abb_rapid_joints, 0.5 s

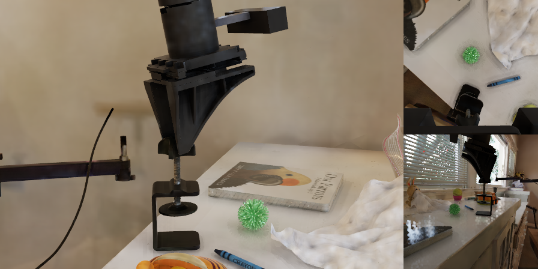R joints 14 118 113 -74 -2 -14, 388 93 128, 18 9 -98, 47 -88 0, 36. Camera 421 -465 253, 0 98 -21, 100 0 0
MoveAbsJ [13.9,118.0,113.1,-73.8,-2.4,-13.7], vmax, fine, tool0;
g_MoveTo 35.8;

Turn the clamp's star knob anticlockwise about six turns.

MoveAbsJ [14.3,118.2,113.5,-78.4,-12.1,-67.3], vmax, fine, tool0;
g_MoveTo 35.6;
